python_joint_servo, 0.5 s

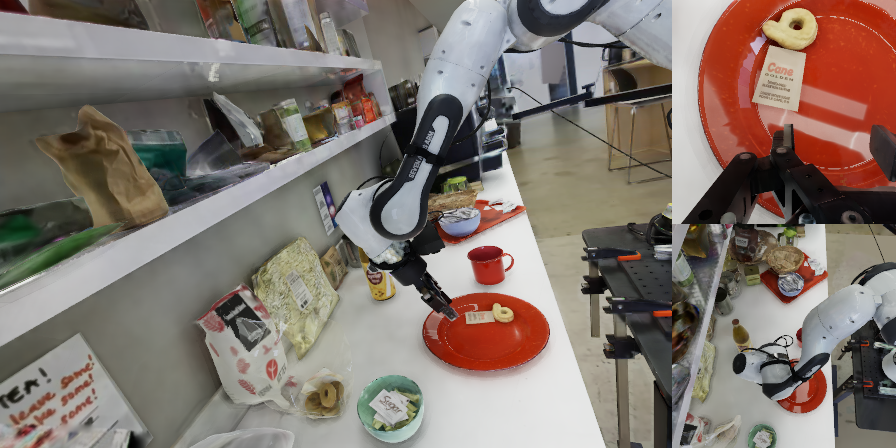R joints 6 39 6 -103 -5 113 -4, 505 110 71, -45 -12 -88, -33 94 4, 58. Camera 346 746 537, 48 -83 -29, -87 -40 -31
arm.servo_j([0.111, 0.689, 0.113, -1.793, -0.093, 1.977, -0.061])
arm.gripper.move(0.058)

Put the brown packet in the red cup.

arm.servo_j([0.071, 0.706, 0.061, -1.816, -0.059, 1.898, 0.005])
